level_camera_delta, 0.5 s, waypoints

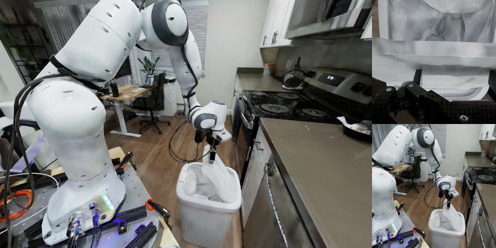R 148 559 634, -2 100 -1, 18 1 98, 86. Camera 401, 0 46 89, 100 0 0

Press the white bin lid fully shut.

R440540500500507498501
